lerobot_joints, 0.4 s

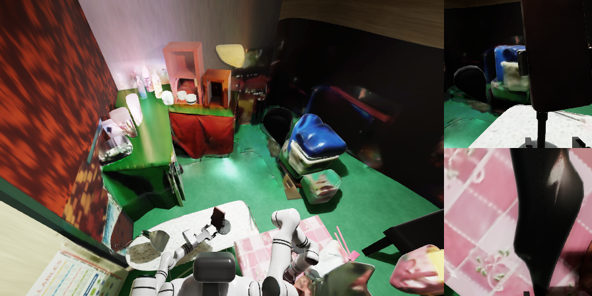R joints 82 76 -96 110 -97 -58 92, 95 -362 137, -15 22 -96, -53 -84 -11, 64. L joints 3 -122 107 67 66 38 -63, 375 26 122, 63 -72 -28, -76 -65 -5, 55. Camera -83 -48 1335, 71 0 -71, -1 -100 -1
{"right_j1.pos": 82.2, "right_j2.pos": 75.7, "right_j3.pos": -96.0, "right_j4.pos": 110.3, "right_j5.pos": -96.8, "right_j6.pos": -57.9, "right_j7.pos": 92.3, "right_grip.pos": 100, "left_j1.pos": 3.0, "left_j2.pos": -122.2, "left_j3.pos": 106.9, "left_j4.pos": 67.1, "left_j5.pos": 66.4, "left_j6.pos": 38.2, "left_j7.pos": -62.9, "left_grip.pos": 85}

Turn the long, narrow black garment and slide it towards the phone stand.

{"right_j1.pos": 81.3, "right_j2.pos": 76.5, "right_j3.pos": -95.0, "right_j4.pos": 109.9, "right_j5.pos": -95.8, "right_j6.pos": -57.4, "right_j7.pos": 92.3, "right_grip.pos": 100, "left_j1.pos": 0.9, "left_j2.pos": -120.9, "left_j3.pos": 110.5, "left_j4.pos": 65.8, "left_j5.pos": 60.8, "left_j6.pos": 35.2, "left_j7.pos": -60.2, "left_grip.pos": 83}
